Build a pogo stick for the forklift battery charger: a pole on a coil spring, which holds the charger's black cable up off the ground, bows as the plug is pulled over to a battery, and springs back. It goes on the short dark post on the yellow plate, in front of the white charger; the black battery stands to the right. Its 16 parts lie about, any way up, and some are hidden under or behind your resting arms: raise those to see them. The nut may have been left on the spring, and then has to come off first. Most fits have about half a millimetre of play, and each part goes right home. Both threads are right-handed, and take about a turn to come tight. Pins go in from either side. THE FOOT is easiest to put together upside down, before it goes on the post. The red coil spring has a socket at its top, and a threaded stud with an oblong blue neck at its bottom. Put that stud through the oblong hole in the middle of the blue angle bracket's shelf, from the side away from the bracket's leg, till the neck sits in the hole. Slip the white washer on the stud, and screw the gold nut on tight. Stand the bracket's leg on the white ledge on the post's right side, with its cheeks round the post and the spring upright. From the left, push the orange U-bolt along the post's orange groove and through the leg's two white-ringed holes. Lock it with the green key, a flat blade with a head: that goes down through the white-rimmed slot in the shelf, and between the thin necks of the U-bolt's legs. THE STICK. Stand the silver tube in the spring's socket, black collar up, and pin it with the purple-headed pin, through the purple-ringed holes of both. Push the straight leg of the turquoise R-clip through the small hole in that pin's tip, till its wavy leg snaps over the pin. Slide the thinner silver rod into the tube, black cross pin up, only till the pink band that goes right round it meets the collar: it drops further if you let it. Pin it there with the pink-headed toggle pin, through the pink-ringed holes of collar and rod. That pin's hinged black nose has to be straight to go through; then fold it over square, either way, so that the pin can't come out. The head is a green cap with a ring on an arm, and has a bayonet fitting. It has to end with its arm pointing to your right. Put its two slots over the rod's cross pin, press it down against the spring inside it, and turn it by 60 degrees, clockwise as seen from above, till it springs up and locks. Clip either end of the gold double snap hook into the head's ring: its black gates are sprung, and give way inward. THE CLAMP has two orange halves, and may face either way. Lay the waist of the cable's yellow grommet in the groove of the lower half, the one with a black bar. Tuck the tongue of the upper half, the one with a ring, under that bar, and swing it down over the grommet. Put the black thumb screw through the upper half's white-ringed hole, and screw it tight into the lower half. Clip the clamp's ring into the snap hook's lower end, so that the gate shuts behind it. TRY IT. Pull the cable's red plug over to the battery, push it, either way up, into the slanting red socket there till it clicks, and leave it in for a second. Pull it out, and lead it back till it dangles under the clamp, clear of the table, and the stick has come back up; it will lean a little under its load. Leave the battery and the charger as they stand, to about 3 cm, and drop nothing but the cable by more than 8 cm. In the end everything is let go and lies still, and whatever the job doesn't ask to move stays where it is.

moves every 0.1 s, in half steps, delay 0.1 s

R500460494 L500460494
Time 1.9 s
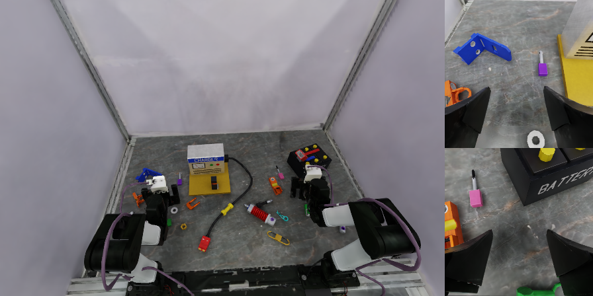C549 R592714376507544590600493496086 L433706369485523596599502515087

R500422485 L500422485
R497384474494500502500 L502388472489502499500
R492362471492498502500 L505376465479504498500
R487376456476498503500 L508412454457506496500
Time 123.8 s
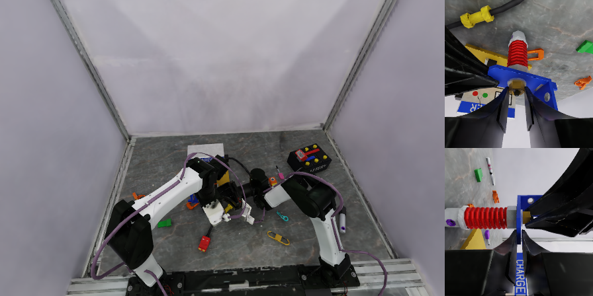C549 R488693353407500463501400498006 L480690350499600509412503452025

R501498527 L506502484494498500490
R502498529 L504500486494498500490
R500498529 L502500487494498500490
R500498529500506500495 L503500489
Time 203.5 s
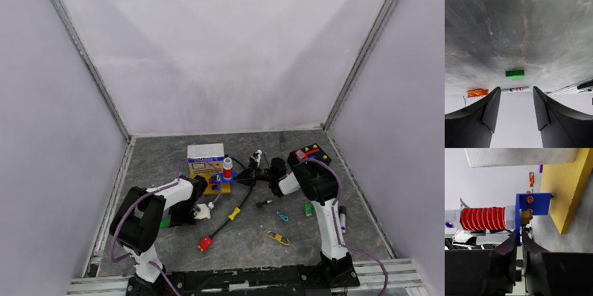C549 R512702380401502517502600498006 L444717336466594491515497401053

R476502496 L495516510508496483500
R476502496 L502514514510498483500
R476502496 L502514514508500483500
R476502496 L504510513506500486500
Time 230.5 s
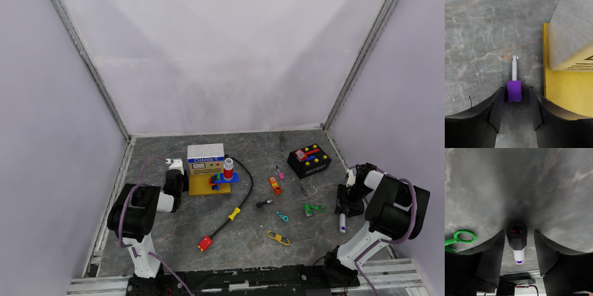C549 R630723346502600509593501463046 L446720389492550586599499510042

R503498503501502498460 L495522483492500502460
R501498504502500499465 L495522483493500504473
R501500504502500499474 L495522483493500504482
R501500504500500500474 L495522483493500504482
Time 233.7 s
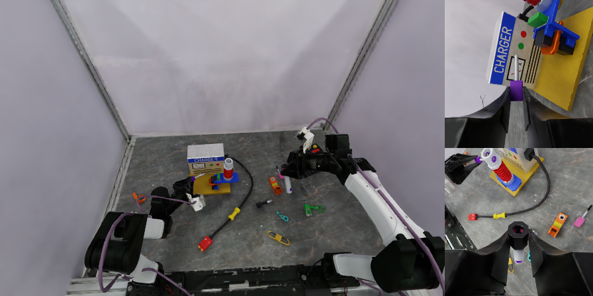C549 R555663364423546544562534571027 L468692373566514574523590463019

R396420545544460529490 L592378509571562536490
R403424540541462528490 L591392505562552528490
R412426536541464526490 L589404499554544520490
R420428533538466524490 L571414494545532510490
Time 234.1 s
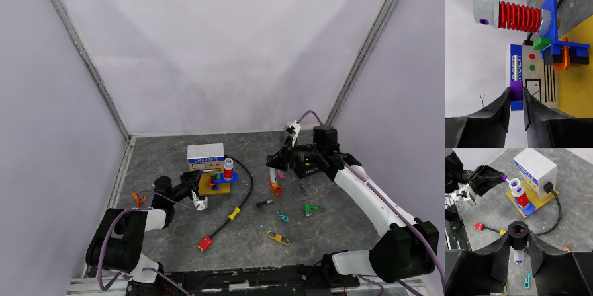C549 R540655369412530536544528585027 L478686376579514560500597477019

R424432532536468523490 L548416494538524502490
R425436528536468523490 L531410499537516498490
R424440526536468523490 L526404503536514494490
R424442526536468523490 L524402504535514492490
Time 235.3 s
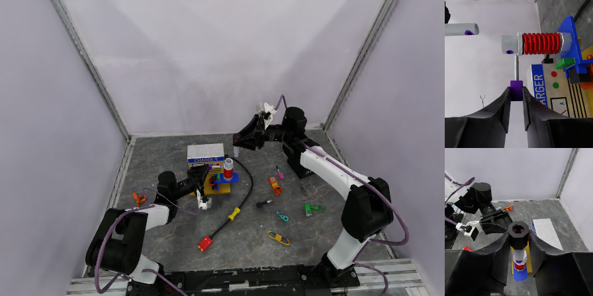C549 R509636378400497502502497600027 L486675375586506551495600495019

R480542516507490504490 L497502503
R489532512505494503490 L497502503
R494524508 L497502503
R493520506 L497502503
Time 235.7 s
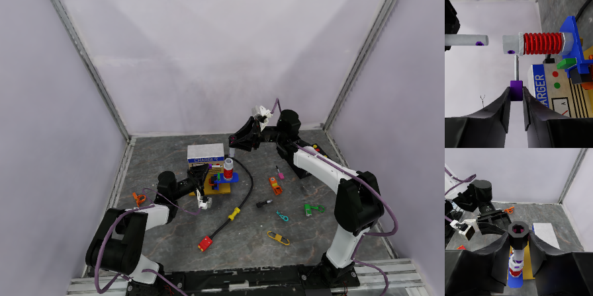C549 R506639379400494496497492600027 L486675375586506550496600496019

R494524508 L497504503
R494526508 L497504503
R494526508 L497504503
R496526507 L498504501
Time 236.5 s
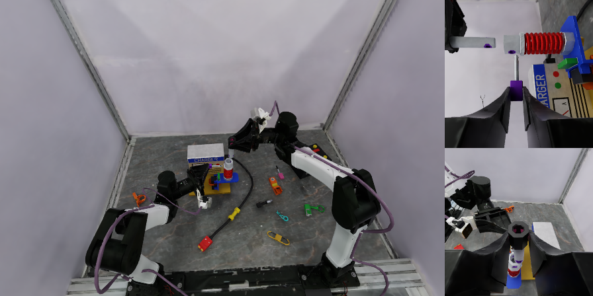C549 R506642380400494495496492600027 L486675375586506551496600496019

L500504500
hold
hold
hold
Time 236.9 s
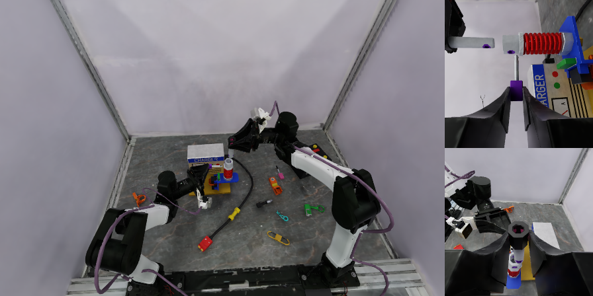C549 R506642380400494495496492600027 L486675375586506550495600495019

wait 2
R499502496499498502490 L501498502502498499490
R496506495497496503490 L501494504
R495510491497494505490 L500492506506496498490
R493514492495494506490 L502488508508496498490
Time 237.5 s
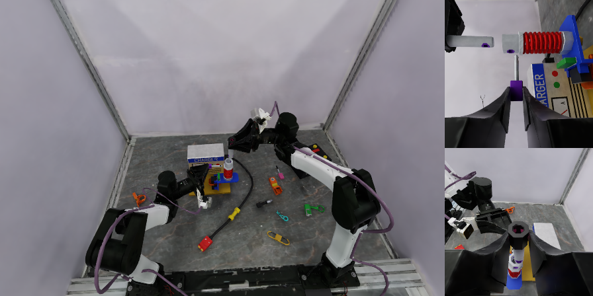C549 R505642379400493494495492600027 L486675375586507551495600495019

R493518496495494506490 L502484508508496498490
R494520500495496504490 L505484509510498497490
R496516501 L506488507508498498490
R499514502 L506490505506500498490
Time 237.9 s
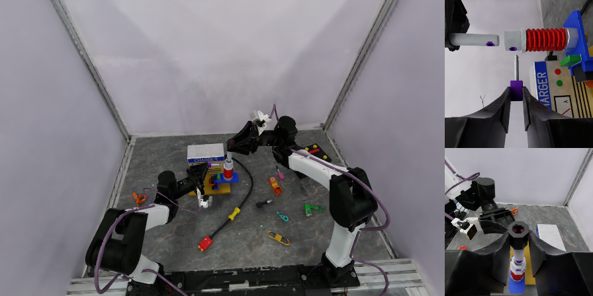C549 R505644378401491492492495600027 L485674376585505553496600497019

R499508502 L507496504
R499508504 L505498503
R499510504 L505498503
R499510504 L505500503
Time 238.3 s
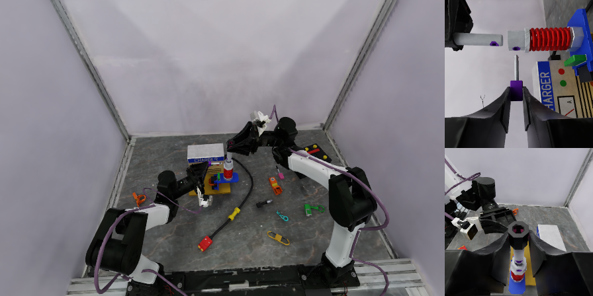C549 R505644378401490491492494599027 L485673376584504553496600499019

R497512505 L504502501
R499510504
R499508504
hold
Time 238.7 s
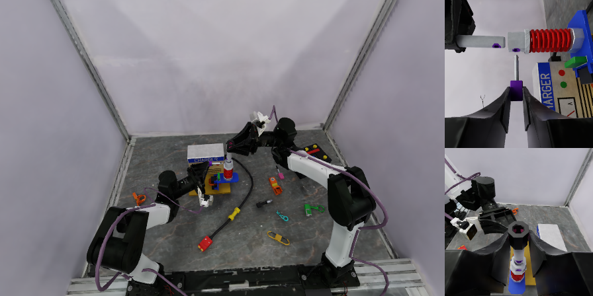C549 R504646379401491491492495600027 L486673376585503553497600499019

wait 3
R500502500498500499490
R499506502498498499490
R499510502
R497514503495498497490
R497512503
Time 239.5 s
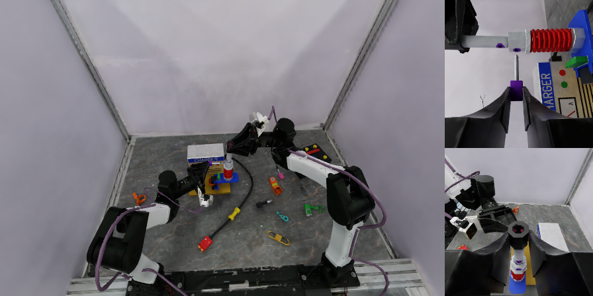C549 R504647379401491491492496600027 L486673377585503553497600499019

R499510502
R498506501
R498504501
hold
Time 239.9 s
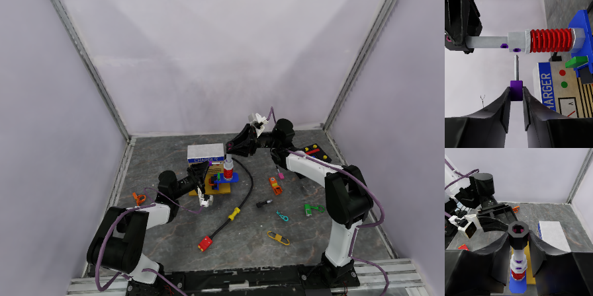C549 R504648379401491491491497600027 L486673377585503553497600499019

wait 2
R498506501498498499490
R499510502
R499514502495498497490
R499516502
R498514501
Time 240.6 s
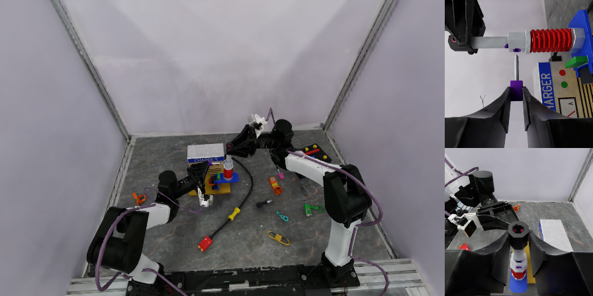C549 R504651380401492491491499600027 L486673377585503553497600499019

R498514501
R498518501
R500520500
R500516500
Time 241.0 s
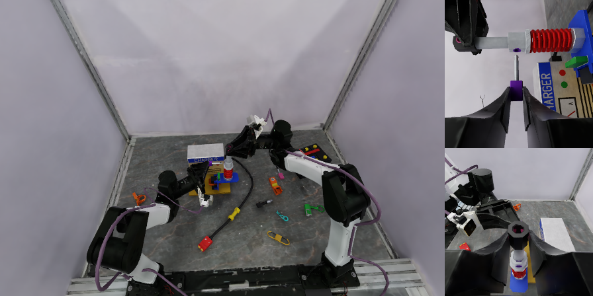C549 R503652380401492490490500600027 L486673377585503553497600499019

R499508498
hold
hold
L504502499
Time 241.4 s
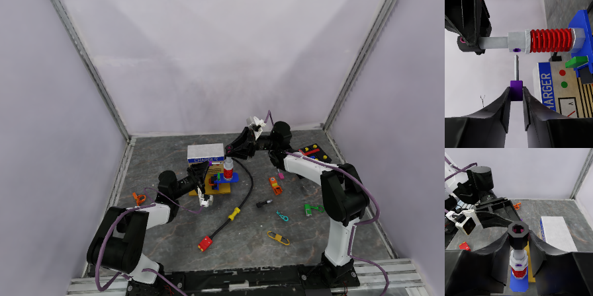C549 R503654380401493490490501600027 L486673377585503553497600499019

L508502498498498501490
L512502499
L514502498
L513502501
L511500503
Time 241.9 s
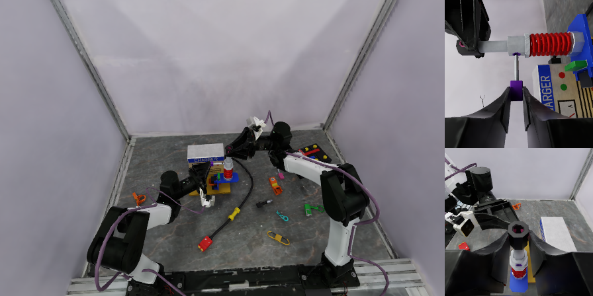C549 R503654380401492490490500600027 L488673376585504553496600499019

L507500502
L505500503
hold
hold
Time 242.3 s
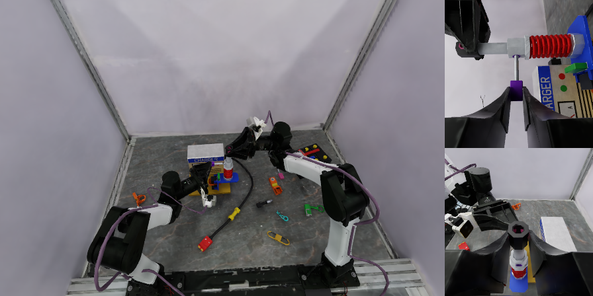C549 R503654380401492490490500600027 L489673376584504554496600499019

hold
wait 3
L505498503
L509498502
L511500501
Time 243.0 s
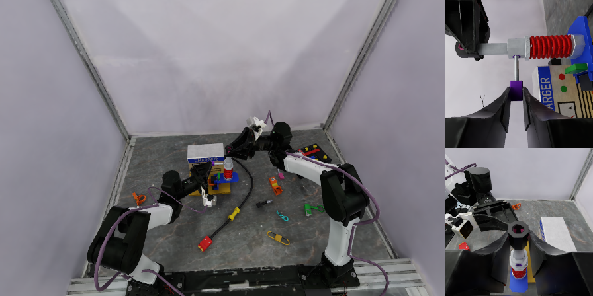C549 R503654380401492490490500600027 L489673376584504554496600498019

L513500501
L511500501
L511500501
L507500502
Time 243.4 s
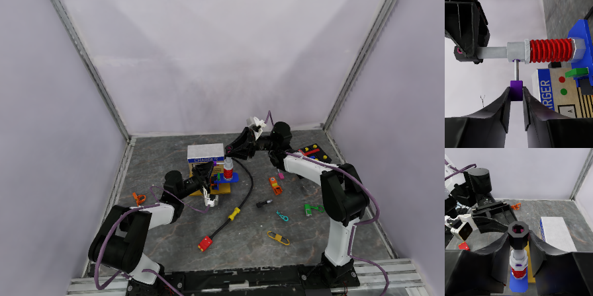C549 R503654380401492490490500600027 L491673377584504554496600498019

L504500501
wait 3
L506500500
L513500501
L517500501
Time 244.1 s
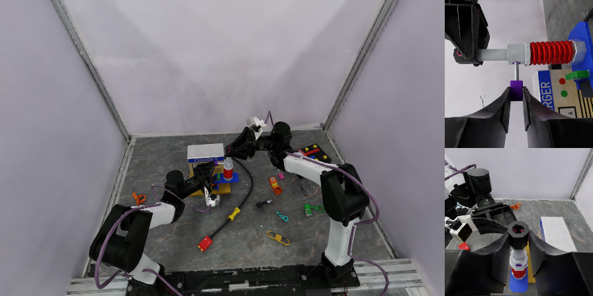C549 R503654380401492490490500600027 L492673377584504554496600498019

L519500501
L517500501
L518500503
L520500503
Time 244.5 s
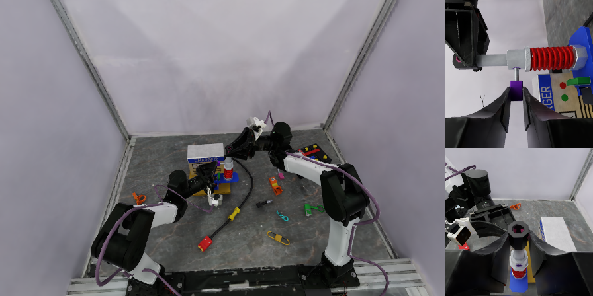C549 R503654380401492490490500600027 L495673377584504554496600498019

L521500502
L523500502
L523500502
L523500502
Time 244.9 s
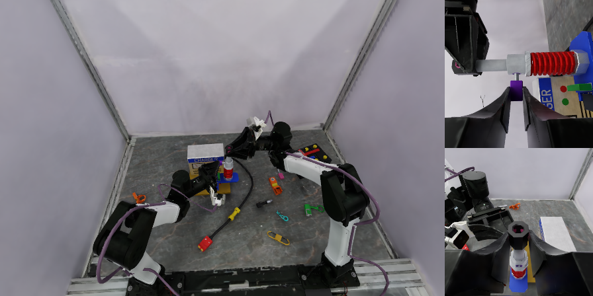C549 R503654380401492491491500600027 L497673377584504555496600498019

L525500501
L519500501
L515500502
L509500502
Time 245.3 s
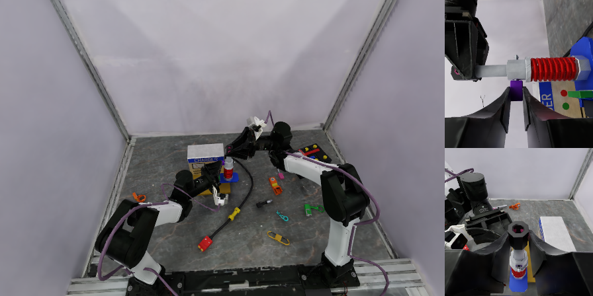C549 R504654380401492491491500600027 L499673378583504555496600498019

L506500500
L506500500
L506500500
L506500500
L506500500
L504500501
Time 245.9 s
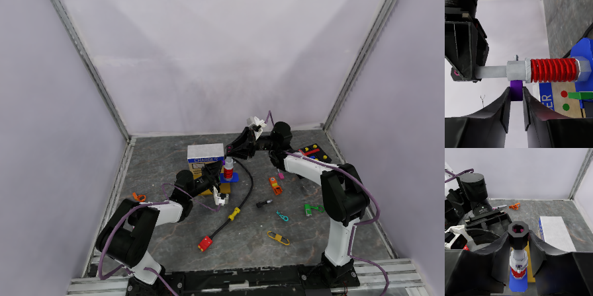C549 R504654380401492491491500600027 L500673378583504555496600498019

L504500499
L504500499
L504500499
L504500499
R499500498500500500520 L504500499
R499500498500500500520 L504500499
R500502500500500500519 L504500501
R502488508
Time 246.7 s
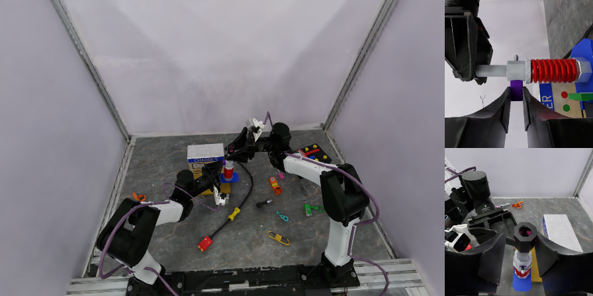C549 R503656378401494490489503599045 L500673378583504555496600498019

R506482513507504504500
R506482513507504504500
R506482513507504504500
R545490512507506502500
R586496510506506500500
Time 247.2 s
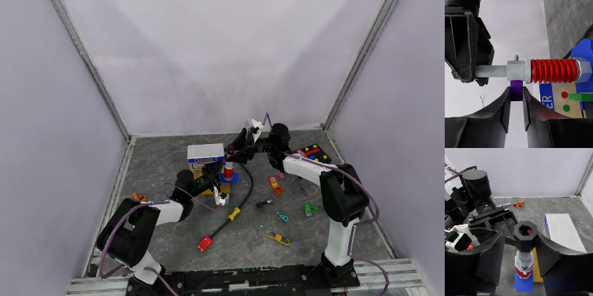C549 R503656378401494489489504599046 L500673378583504555496600498019

R605526490498516486500
R609546466490526472500
R589556441487532462500
R576568432485534456500
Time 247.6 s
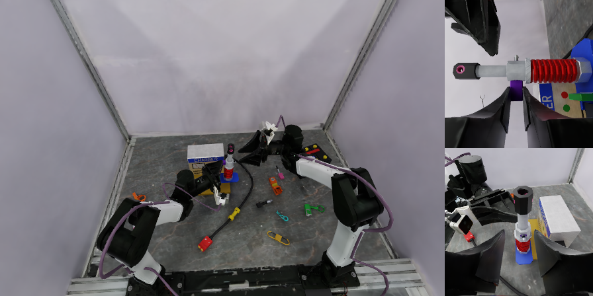C549 R518661378400500499499507600046 L500673378583504555496600498019

R575596437479538450500
R581622443472542446500
R588632445467544445500
R594626444469544444500
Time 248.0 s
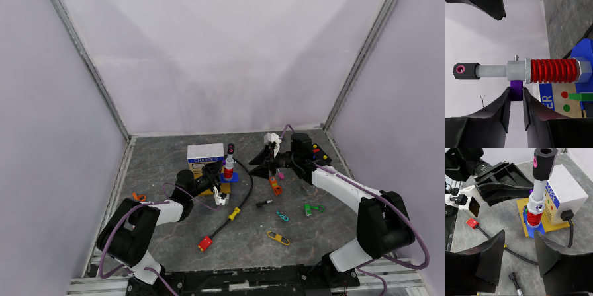C549 R527669368403521514517512598046 L500673378584504555496600498019

R595616441472544446500
R595608441474544445500
R595606441474544447500
R595606441474544445500
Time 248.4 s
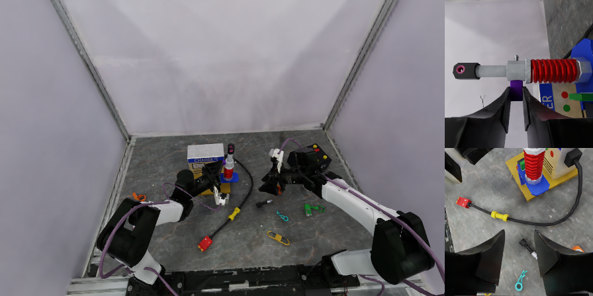C549 R539684359416546528540517590046 L500673378584504555496600499019

R594608437474542447495
R594606435474542445495
R593604432472542448500
R591600432472544448500
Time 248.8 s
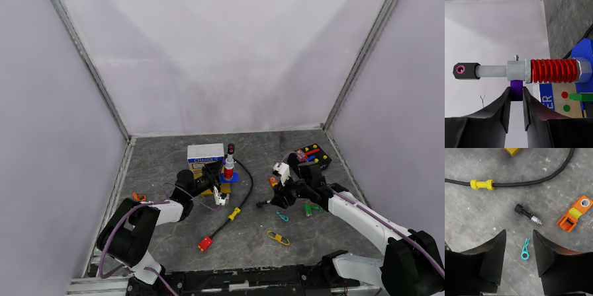C549 R552697350436568537560513579042 L500673378584504555496600499019

R593598432473546450500
R593598432474548447500
R571570450481536462500
R546542472489524476500
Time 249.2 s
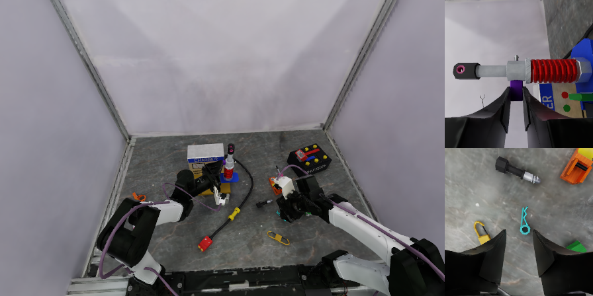C549 R563711340461584537575505566042 L500673378584504555496600499019

R526516490495516489500
R515508494498510494500
R510508493497508497500
R508508491497506497500
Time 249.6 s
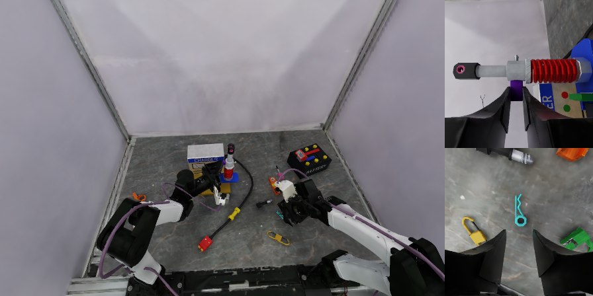C549 R567713339469587538579502561042 L500673378584504555496600499019

R508508491497504497500
R506506492
R502504493
hold
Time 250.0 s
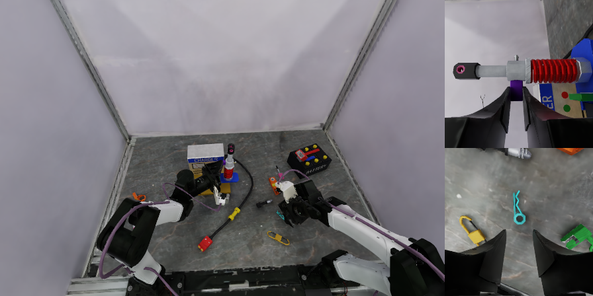C549 R568714338471588538581501559042 L500673378584504555496600499019

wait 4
R495512506499498502500
R492520509
R492522509
R492524515
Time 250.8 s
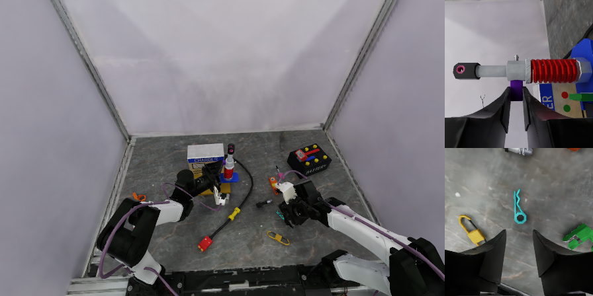C549 R568716337472589536581502559042 L500673378584504555496600499019

R489520518503496503500
R487518520504496505500
R489514518504496505500
R488512516504496505500
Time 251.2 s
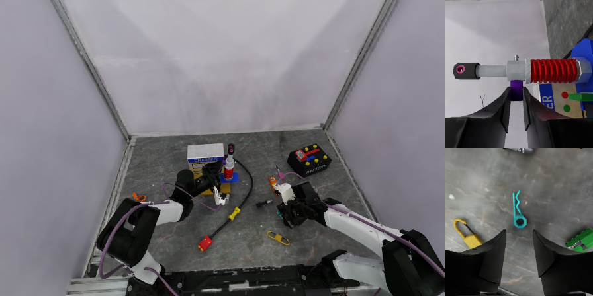C549 R567719338472589535581502559042 L500673378584504555496600499019

R488514516506496505500
R488518516503496503500
R489516513
R489508513
